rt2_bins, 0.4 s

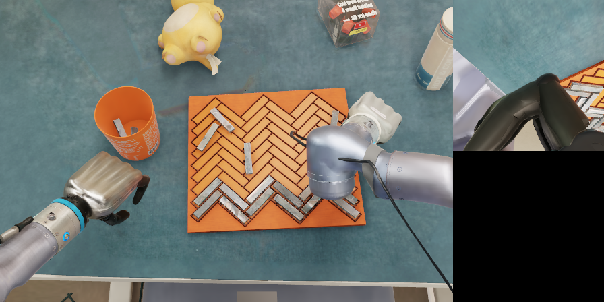R 452 -142 27, 27 62 -74, 83 -54 -14, 71, tips -38 86 122, -51 143 130, -52 80 88, -62 79 67, -76 79 55. L 265 219 87, -18 -29 -94, 86 -51 0, 17, tips 16 97 108, 39 118 132, 41 76 89, 54 80 72, 68 78 57. Camera -3 -3 862, 44 8 -90, 5 -100 -6

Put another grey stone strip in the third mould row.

0 128 128 127 128 128 128 100 128 128 128 128 127 128 128 128 128 128 128 128 128 128 128 128 128 128 128 128 128 201 128 128 128 128 128 128 128 128 128 128 128 128 128 128 128
